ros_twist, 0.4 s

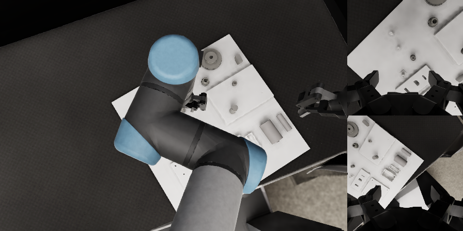R 328 -244 299, -2 1 -100, -64 -76 0, 85. L 487 -14 107, 0 0 -100, -48 -87 0, 85. Camera 317 44 833, 19 -7 -98, -32 -95 0

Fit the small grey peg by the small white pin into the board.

right_twist: {linear: {x: 0.000, y: 0.000, z: 0.000}, angular: {x: 0.00, y: 0.00, z: 0.00}}
right_gripper: {position: 0.085}
left_twist: {linear: {x: 0.000, y: -0.001, z: -0.001}, angular: {x: 0.00, y: 0.00, z: 0.00}}
left_gripper: {position: 0.085}
